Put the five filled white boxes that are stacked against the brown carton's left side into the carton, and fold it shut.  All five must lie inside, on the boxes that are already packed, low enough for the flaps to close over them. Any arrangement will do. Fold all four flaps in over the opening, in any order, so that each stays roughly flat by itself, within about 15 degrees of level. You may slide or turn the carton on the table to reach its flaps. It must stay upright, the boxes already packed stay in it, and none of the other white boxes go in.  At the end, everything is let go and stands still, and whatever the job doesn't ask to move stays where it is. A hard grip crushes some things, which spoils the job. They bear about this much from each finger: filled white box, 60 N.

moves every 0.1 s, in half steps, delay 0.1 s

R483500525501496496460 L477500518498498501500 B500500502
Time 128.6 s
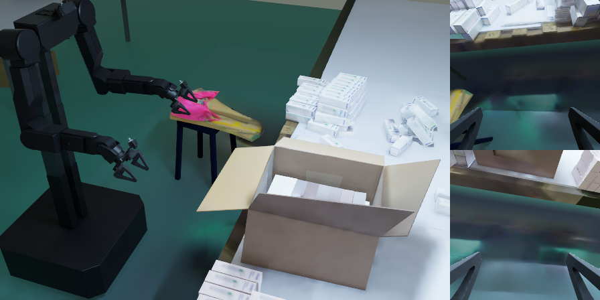C534 R419779615577553466470484406099e304756646 L462778746583552482470515406099e350756788

R468500551501490491460 L452500533496496501500
R451504567503488491460 L434502547496494501500
R451506573506488492460 L434500554498494501500
R458494575504486488460 L441488551497494499500
R459490575504486488466 L443484551497494497500
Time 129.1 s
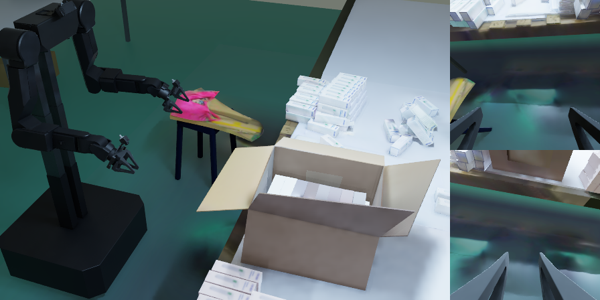C534 R410780625584548473476487404025e293756649 L450780754583554484474511404099e338756792

R457496573505488490486 L440488549497494499500
R457498573504488488500 L439492550497494499500
R458496575505488490500 L440490549497496499500
R455498574506488492500 L441490551497496499500
R457494573504488488500 L441488551497494499500
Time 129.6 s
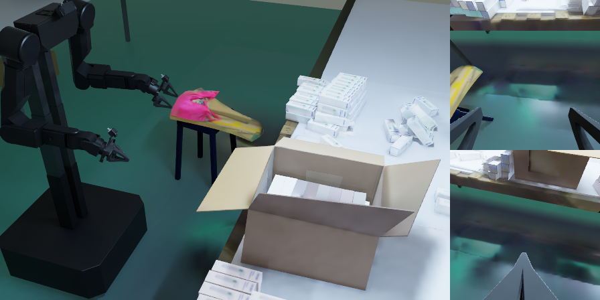C534 R399778642591539484486492401000e278755656 L434779767584553487480507402099e321752799

R457496573504488488500 L440490549497494499500
R455500574505486490500 L439490545496496499500
R454498572505486490500 L438492548496496501500
R456498570504488492500 L440492549500494500500
R455498568504488492500 L440490549500494500500
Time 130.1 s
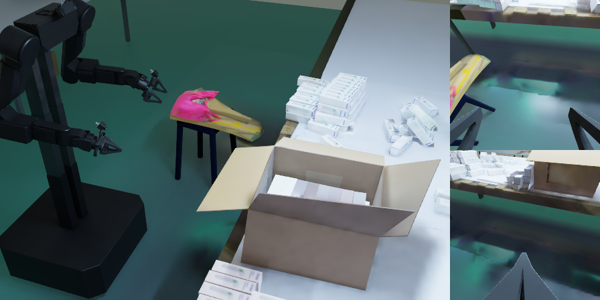C534 R389778658596529495496496400000e266751660 L420779779584554491486504401099e305746804

R456496571503488491500 L439490545496496499500
R456498570503488491500 L439492545496496499500
R458500569505488490500 L444496542498496501500
R463500559504490492500 L454494534498496501500
R470502550503492497500 L462492525
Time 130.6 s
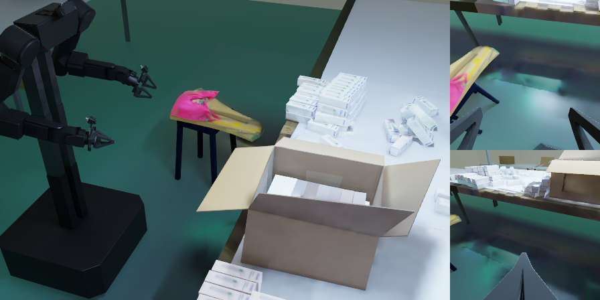C534 R380777671598520505505499400000e258747663 L408779789584554493490501400099e293738808

R476500542501494497500 L469492521498498501500
R482498533501494496500 L473494515
R485498526 L482492508
R488500521502498499500 L490494501
R488500521501498497500 L497494497
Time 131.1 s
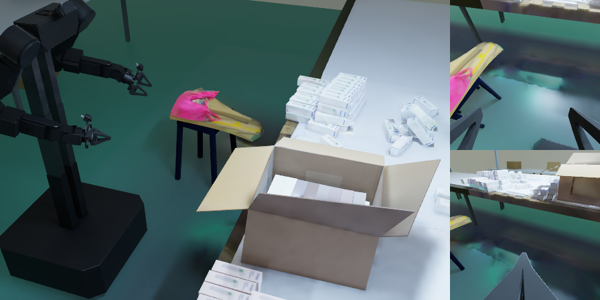C534 R375777678598516509509500400000e254745665 L402779794584554494492501400099e287733810

R489500523 L499494496
R489502523502496499500 L499494496
R489504523 L499494496
R489504518 L499494496
R490506514
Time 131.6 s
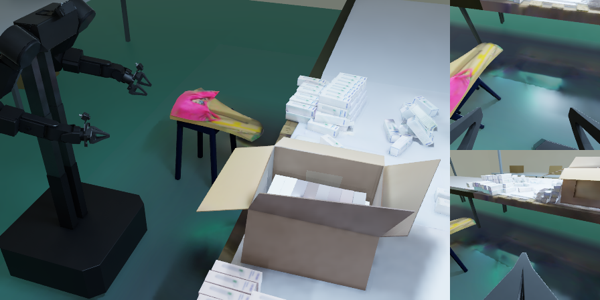C534 R373776681598514511511500401000e253745665 L402778794584554493492500400099e287733810

R493504511
R497502509
R499502509
R498502507
R497502505
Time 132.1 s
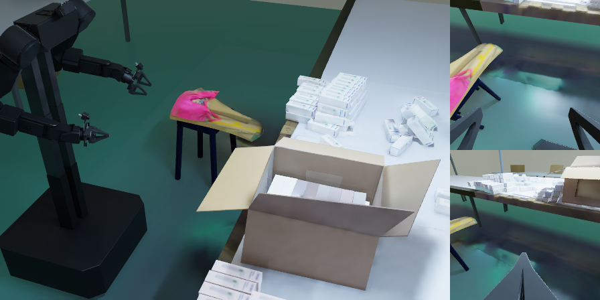C534 R372776683598514512512500401000e253744666 L401778794584554493492500400099e287733810

R499502503
hold
B505499499
B509497498
B514496497
B518494497
B519493496
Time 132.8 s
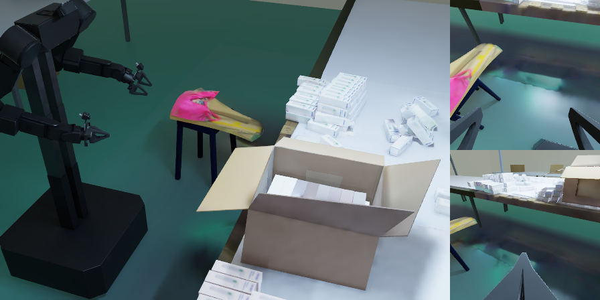C534 R373776682598514512512501401000e254744666 L403778793584554493491500400099e288733809

B520493496
B520493496
B520493496
B520493496
B519493496
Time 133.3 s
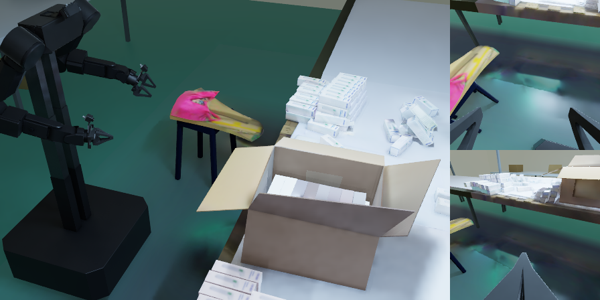C534 R378776678598514511511501401000e258744663 L409778788584554492490500400099e294733806

B519493496
B519493496
B519493496
B520493496
B520493496
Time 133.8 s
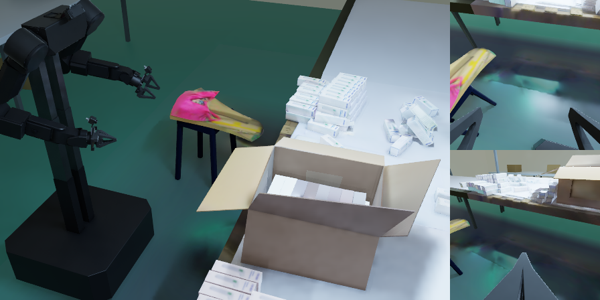C534 R383776673598514510510501400000e263744659 L415778783584554491489500401099e300733802

B520493496
B520493496
B519493496
B519493496
B519493496
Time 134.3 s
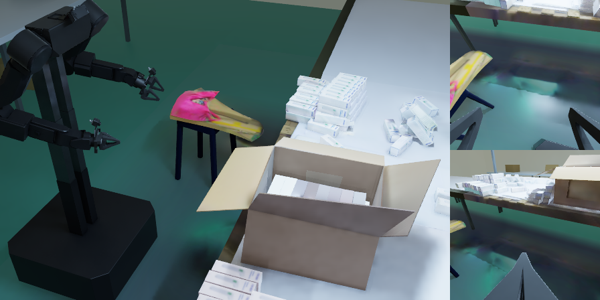C534 R387776669599514509509501400000e267744656 L420778779584554490488500401099e306733798

B519493496
B520493496
B520493496
B520493496
B520493495
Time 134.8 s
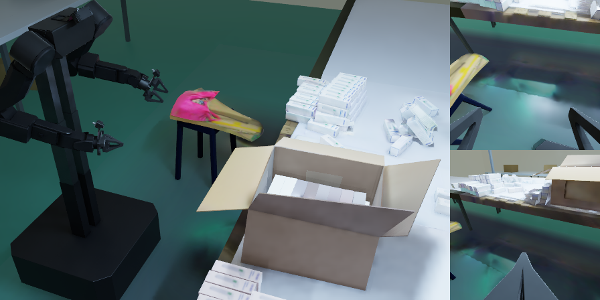C534 R392776664599514508508501400000e271744653 L425778774584554490487500401099e311733795

B519493495
B519493496
B519493496
B519493496
B520493496
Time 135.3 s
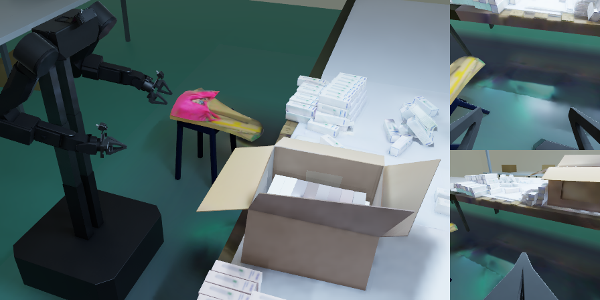C534 R396776660599514507507501400000e276744649 L431778769584554489486500401099e317733791

B520493496
B520493496
B520493496
B520493496
B519493496
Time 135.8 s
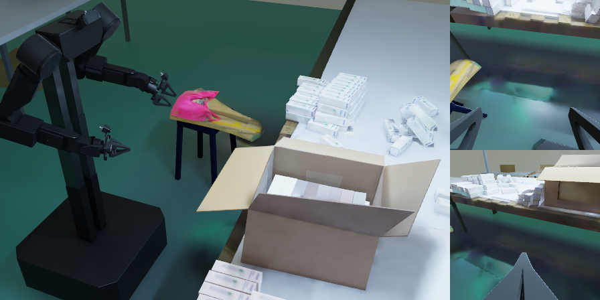C534 R401776655599514506506501400000e280744646 L437778763583554488485500401099e324733787

B519493496
B519493496
B519493496
B520493496
B520494496
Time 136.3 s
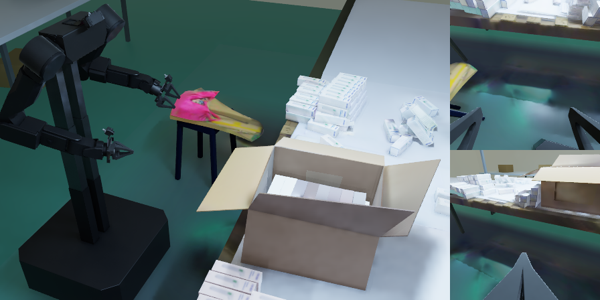C534 R405776650599514505504501400000e284744642 L442778758583554487484500401099e329733783

B520494496
B520493496
B520493496
B519493496
B519493496
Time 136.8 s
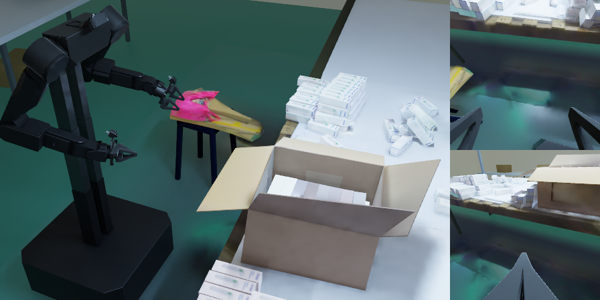C534 R409776646599514504504501400000e288744639 L447778754583554486483500401099e334733779

B519493496
B519493496
B520493496
B520493496
B520493495
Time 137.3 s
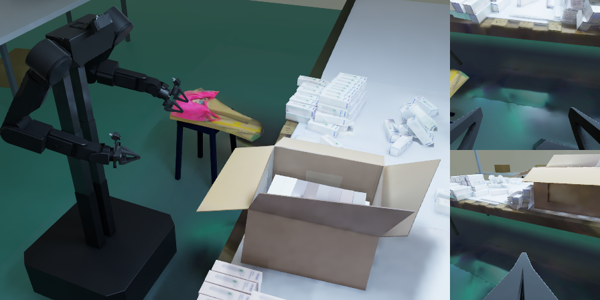C534 R414776640599514503502501400000e293744635 L453778748583554485482500402099e340733775

B520493496
B520493496
B520493496
B519493496
B519493496
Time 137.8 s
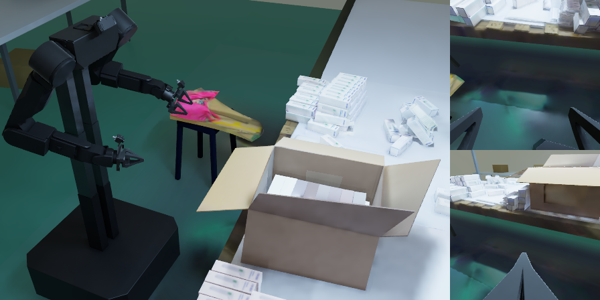C534 R417776636599514502502501400000e297744632 L458778743583554484481500402099e345733771

B519493496
B519493496
B520493496
B520493496
B520493496
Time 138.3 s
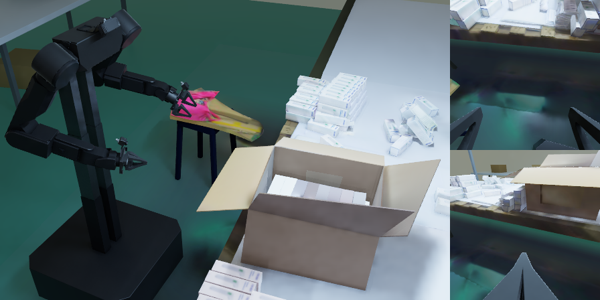C534 R422776631599514500500501400000e301744628 L463778737583554483480500402099e351733766

B520493496
B520493496
B520493495
B520493496
B519494496
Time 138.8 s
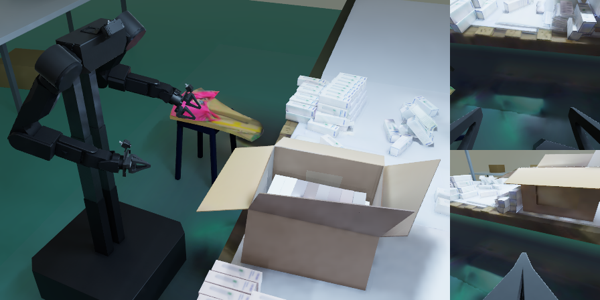C534 R425776626599514500499501400000e305744624 L468778732583554483479500402099e356733763

B519494496
B519494496
B519493496
B520493496
B520493496
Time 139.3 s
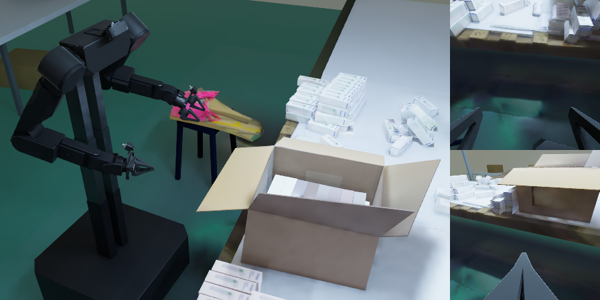C534 R429776621599514499498501400000e309744621 L473778727582554482478500402099e362733759

B520493496
B520493495
B520493496
B520493496
B520493496
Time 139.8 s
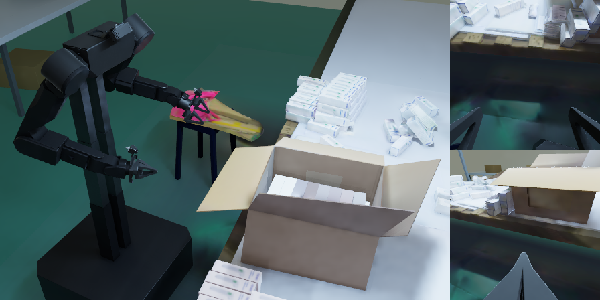C534 R434776616599514497497501400000e313744617 L479778721582554481477500403099e368733754

B519493496
B519493496
B519493496
B519493496
B520493495
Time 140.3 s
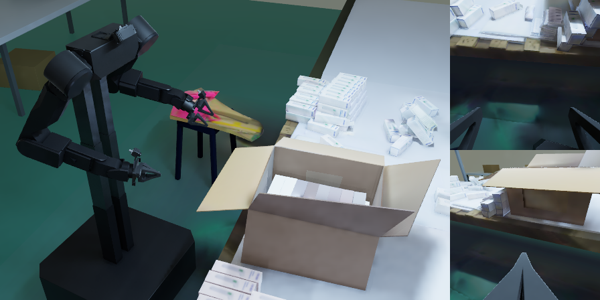C534 R437776611599514496496501400000e316744613 L483778716582554480476500403099e372733750

B520493495
B520493496
B520493496
B520493496
B520493496
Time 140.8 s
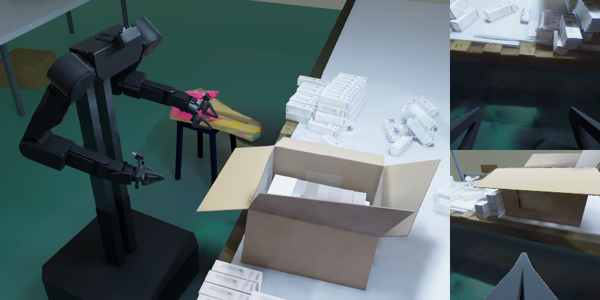C534 R441776606599514495495501400000e321744609 L489778710582554479475500403099e378733745

B520493496
B520494496
B519494496
B519494496
B519493496
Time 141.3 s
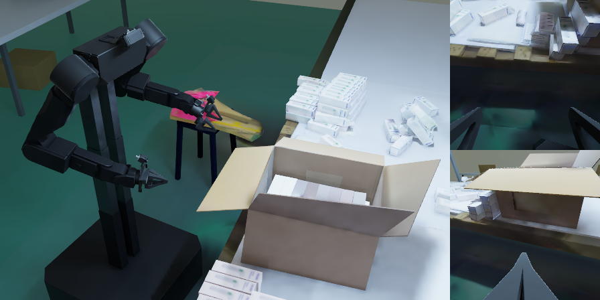C534 R445776601599514494494501400000e324744605 L493778705582554478474500403099e383733741

B520493496
B520493496
B520493496
B520493496
B520493496
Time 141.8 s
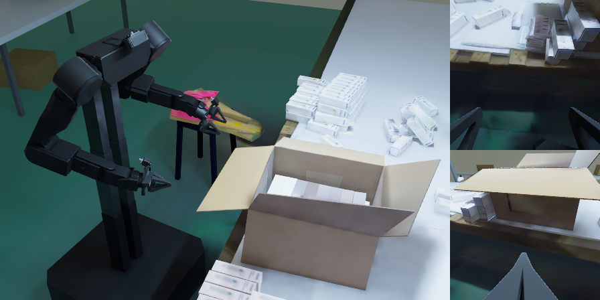C534 R449776596599514493493501400000e328744602 L498778699581554478473500404099e388733736

B520493496
B520493496
B520493496
B520493496
B519493495
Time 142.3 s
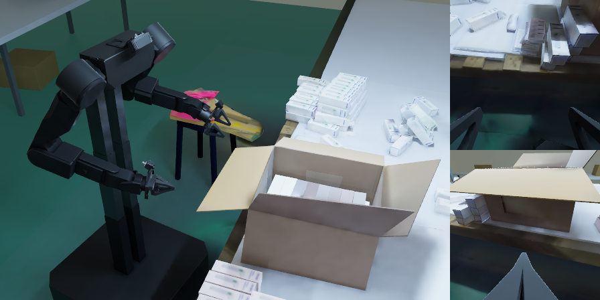C534 R452776591599514492492501400000e332744598 L503778693581554477472500404099e393733732

B519493495
B519493496
B520494496
B520494496
B520494496
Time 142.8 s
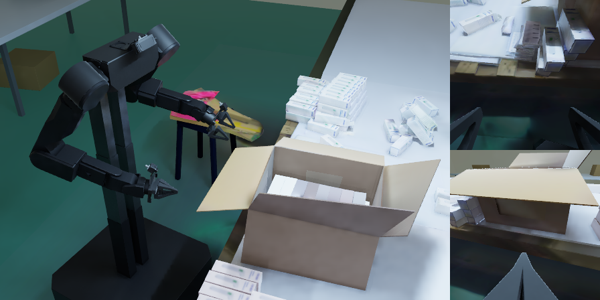C534 R456776585599514491491501400000e335744594 L507778688581554476471500404099e398733727

B520493496
B520493496
B520493496
B520493496
B520493496
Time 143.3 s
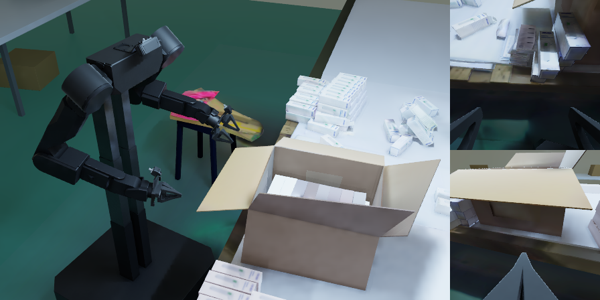C534 R460776580598514490490501400000e339744590 L512778682581554475470500405099e403733722

B520493496
B519493496
B519493496
B519493496
B520493496
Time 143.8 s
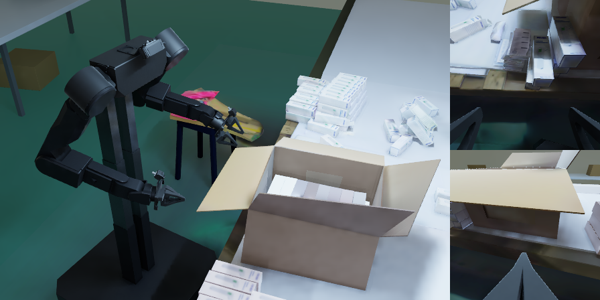C534 R463776575598514489489501401000e343744586 L516778676580554474469500405099e408733718

B515495497
B511496498
B506498499
hold
hold
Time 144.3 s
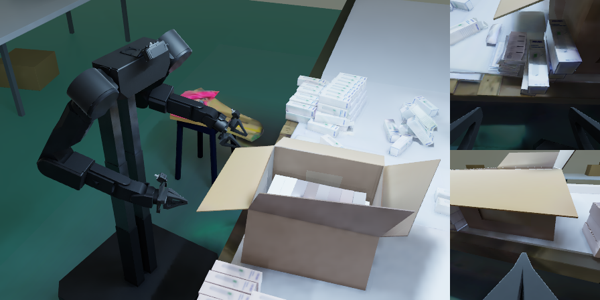C534 R465776571598514489489501401000e345744583 L519778672580554474469500405099e412733714

hold
L513522483494508487500
L526542465489516474500
L529570459493514481500
L533568454495512484500
L531548455494510487500
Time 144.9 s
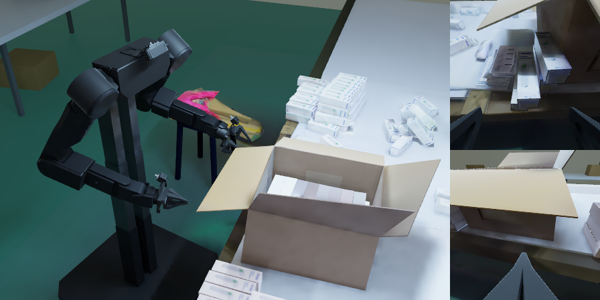C534 R466776571598514489489501401000e345744583 L524782665585537463461500408099e416737712

L531538451500506496500
L534530444
L538520432
L548516437
L550520448
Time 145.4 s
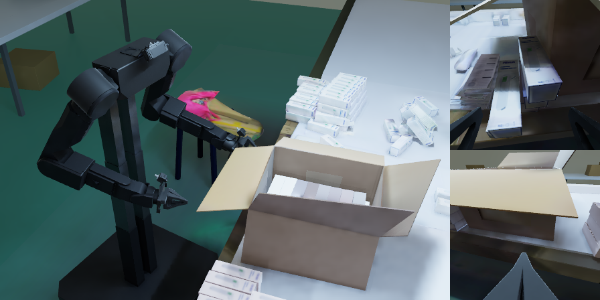C534 R466776571598514489489501401000e345744583 L532788652585532459456501410099e427745705

L560518460
L563514466
L541512479500500500492
L515512493503500501492
L499514503504502502484
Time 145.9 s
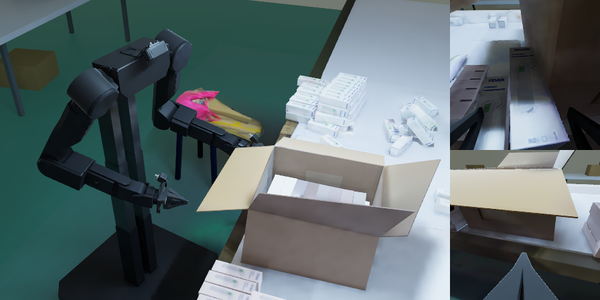C534 R466776571598514489488501401000e345744583 L544789643585531459457499410093e437751698

L498512504503502501484
L499512506501500502484
L499512506502500503484
L499508503503500501484
L501504502502500499484
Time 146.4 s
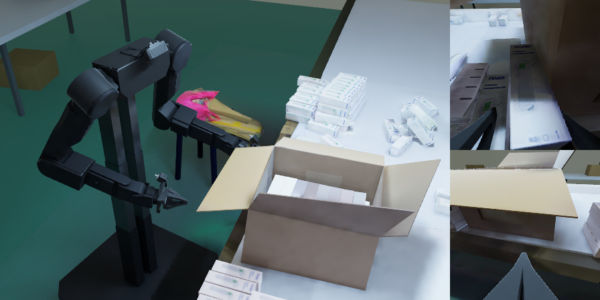C534 R466776571598514489488501401000e345744583 L544790643585532459457500410062e438751698

L499504503500500500484
L501502502500500500484
L501500502500500500484
L501500502500500500484
L501500502500500500484
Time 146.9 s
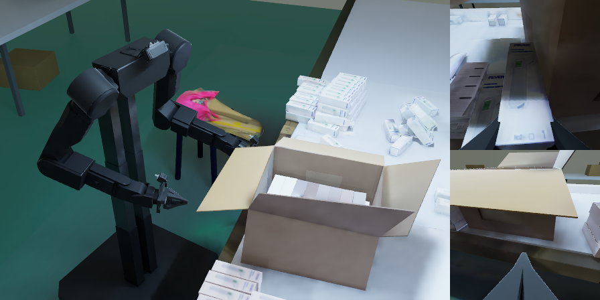C534 R466776571598514489488501401000e345744583 L544791643585532459457500410038e438751698

L501500502500500500492
L501500502500500500492
L478488518500500500492
L457478534
L437478551
